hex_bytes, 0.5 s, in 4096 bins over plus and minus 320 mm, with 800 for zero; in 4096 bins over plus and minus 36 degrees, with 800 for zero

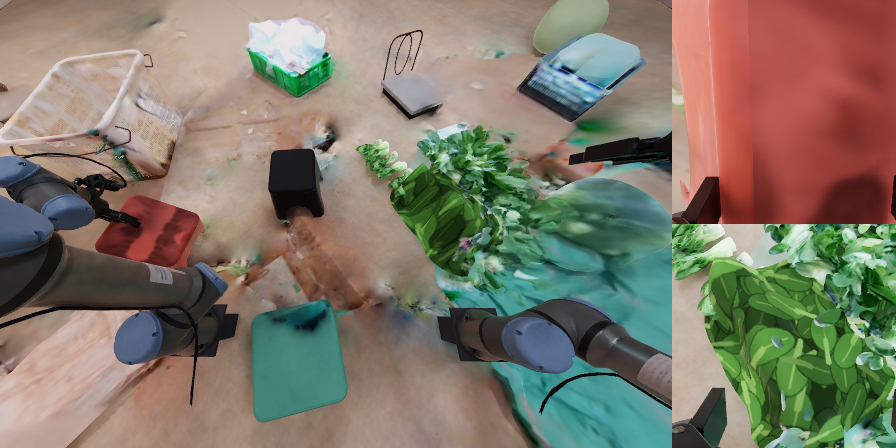R 556 322 294, 2 86 50, 100 -1 -2, 87. L -789 636 290, -17 98 3, 97 17 -17, 88. Camera 938, -1 91 41, 100 1 0

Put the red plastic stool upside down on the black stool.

8008008008008008000007FE8AD7CD99C7FA802000
